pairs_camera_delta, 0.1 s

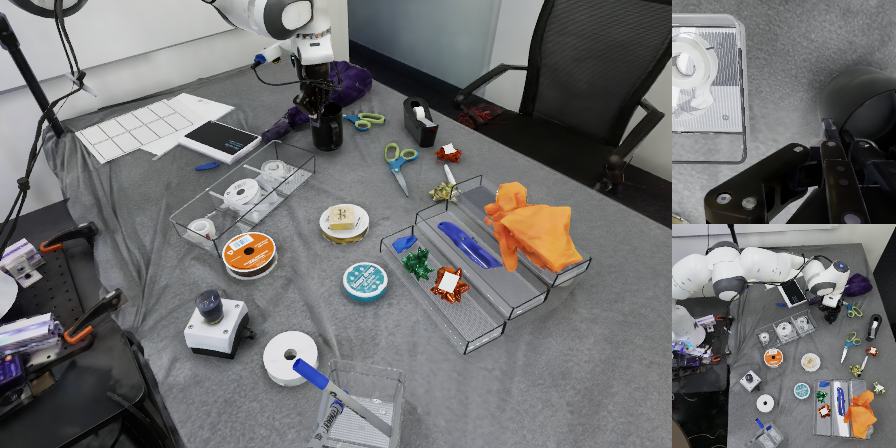R -46 -247 1043, 4 73 68, 56 -58 59, 5. Camera 612, -5 -74 -67

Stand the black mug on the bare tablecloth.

position x=+1 y=+5 z=+2 rotation rx=-0.5 ry=+0.3 rz=-0.3 grip=+30
